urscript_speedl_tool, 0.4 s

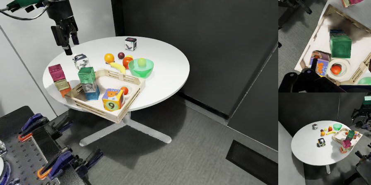R -253 222 508, 0 100 1, -5 -1 100, 84. Camera 487, -1 66 76, 100 2 0

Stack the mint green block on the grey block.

speedl(in_tool([0.000, 0.001, 0.001, 0.00, 0.00, 0.00]), a=5)
rq_move(1)
